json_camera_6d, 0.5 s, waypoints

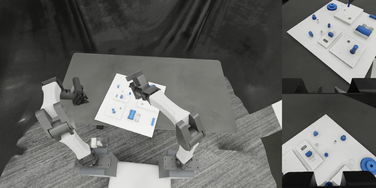R -24 2 953, -34 -15 93, 86 -44 25, 10. L -335 38 954, 70 8 71, 37 81 -45, 26. Camera 961, 1 -49 -87
{"right": {"position": [-0.024, 0.002, 0.953], "rotation": [-0.375, -0.884, -0.280, 0.862, -0.443, 0.246], "gripper": 0.010}, "left": {"position": [-0.335, 0.038, 0.954], "rotation": [0.609, -0.581, -0.540, 0.370, 0.810, -0.455], "gripper": 0.026}}

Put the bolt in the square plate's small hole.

{"right": {"position": [-0.096, 0.043, 0.957], "rotation": [-0.570, -0.804, -0.171, 0.737, -0.591, 0.328], "gripper": 0.000}, "left": {"position": [-0.334, 0.038, 0.954], "rotation": [0.609, -0.581, -0.541, 0.369, 0.810, -0.455], "gripper": 0.025}}
